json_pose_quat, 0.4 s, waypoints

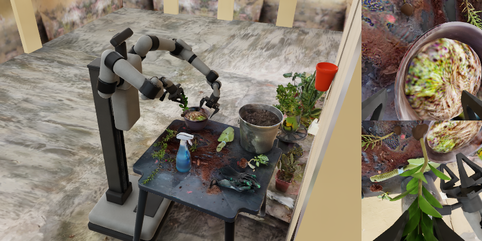R 276 154 268, 58 25 -78, -11 97 22, 25. L 379 278 129, -39 -31 -87, -92 10 38, 81. Camera 807 -1468 1299, -26 78 -56, 95 32 0
{"right": {"position": [0.276, 0.154, 0.268], "rotation": [0.310, -0.020, 0.942, 0.123], "gripper": 0.025}, "left": {"position": [0.379, 0.278, 0.129], "rotation": [0.256, 0.671, -0.696, -0.024], "gripper": 0.081}}

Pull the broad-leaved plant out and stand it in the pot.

{"right": {"position": [0.272, 0.082, 0.254], "rotation": [0.226, -0.049, 0.969, 0.086], "gripper": 0.023}, "left": {"position": [0.389, 0.292, 0.163], "rotation": [0.252, 0.737, -0.624, 0.059], "gripper": 0.025}}
